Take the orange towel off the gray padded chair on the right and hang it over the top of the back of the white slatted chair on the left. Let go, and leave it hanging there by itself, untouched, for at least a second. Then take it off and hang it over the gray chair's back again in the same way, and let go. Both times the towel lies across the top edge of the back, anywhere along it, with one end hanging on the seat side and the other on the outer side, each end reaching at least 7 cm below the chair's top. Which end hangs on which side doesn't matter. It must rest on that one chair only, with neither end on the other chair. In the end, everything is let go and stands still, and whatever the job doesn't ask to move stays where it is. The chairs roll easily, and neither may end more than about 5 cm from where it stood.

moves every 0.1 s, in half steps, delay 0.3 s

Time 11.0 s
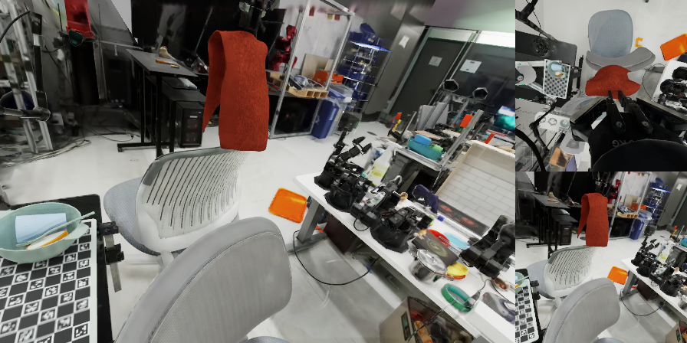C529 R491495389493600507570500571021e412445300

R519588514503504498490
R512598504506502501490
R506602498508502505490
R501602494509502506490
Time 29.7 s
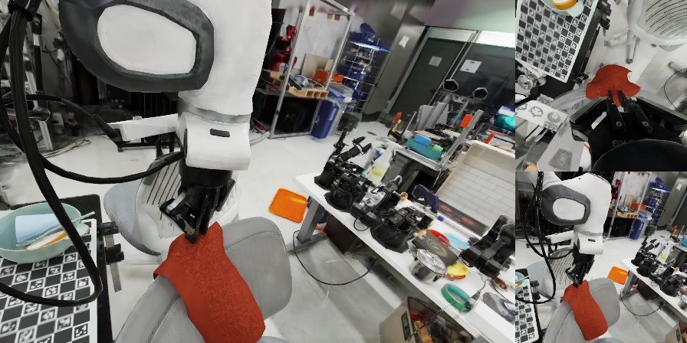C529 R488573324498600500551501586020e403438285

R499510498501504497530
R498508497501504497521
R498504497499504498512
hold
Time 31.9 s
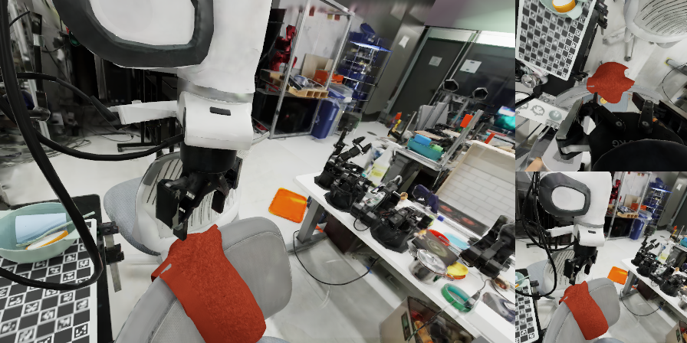C529 R489562324501600500552500585089e397436282

R492484503
R495498503502498506500
R495502503502498506500
R496502505
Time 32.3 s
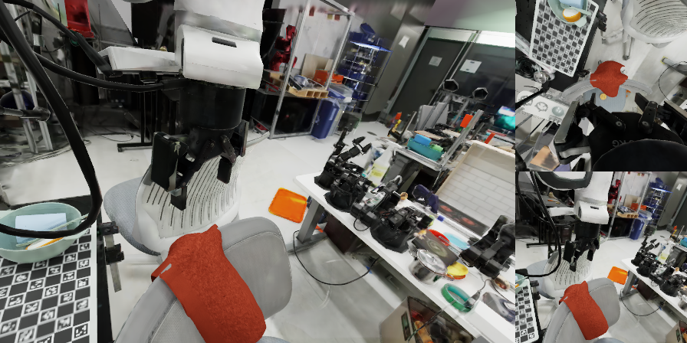C529 R489552323502600500553499585089e390435279

R496502505
R499500506
R502500506
R502500506
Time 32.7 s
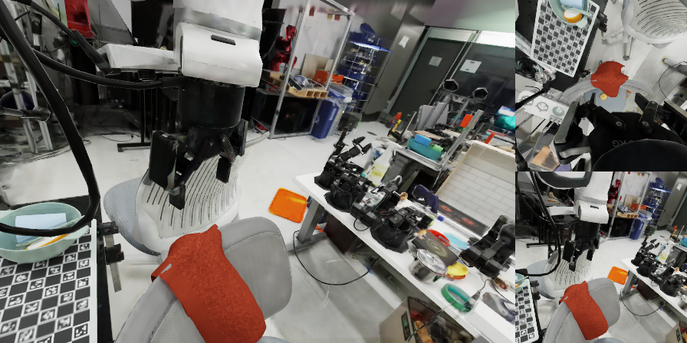C529 R488553323501600499553500585089e390434279

R503502505
R502504503
hold
hold
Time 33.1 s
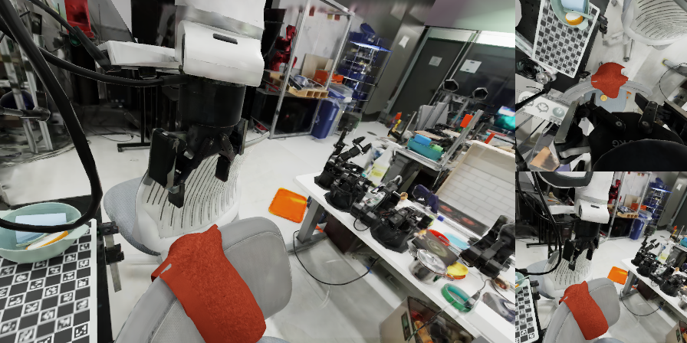C529 R488552324500600500552500585089e390435279

hold
hold
hold
hold
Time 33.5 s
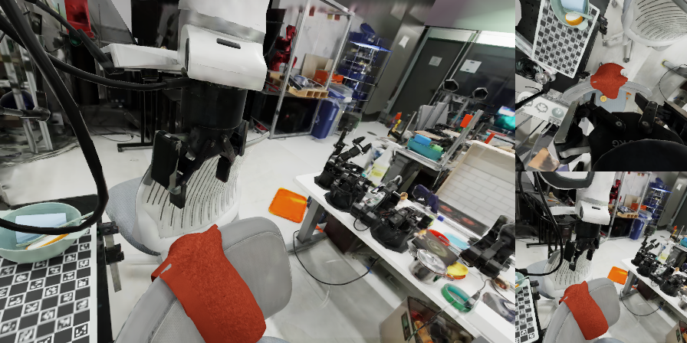C529 R488553324499600500552500586089e391435280

hold
hold
hold
hold
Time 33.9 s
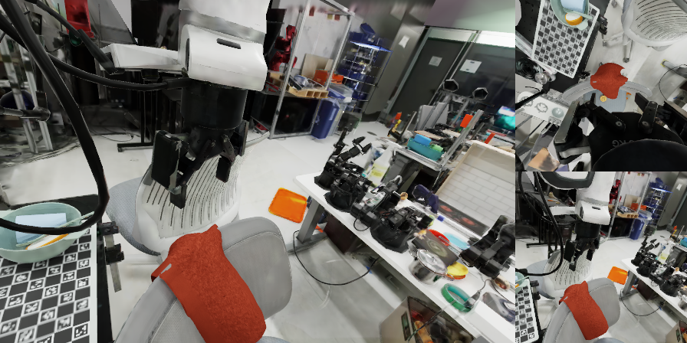C529 R488553324499600500552500586089e391435280

hold
hold
hold
hold
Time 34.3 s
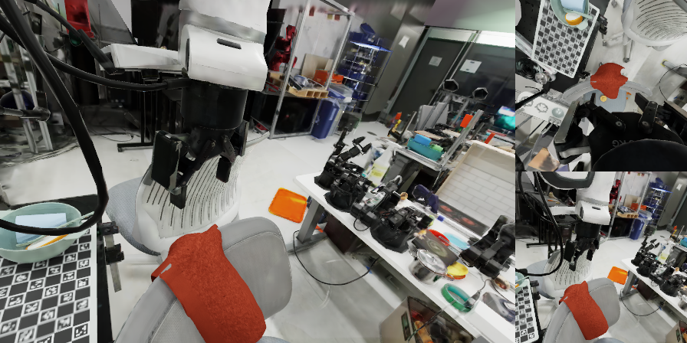C529 R488553324499600500552500586089e391435280

hold
hold
hold
hold
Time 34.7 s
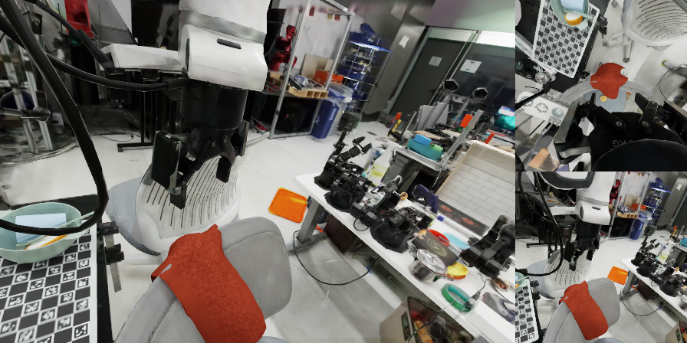C529 R488553324499600500552500586089e391435280

done
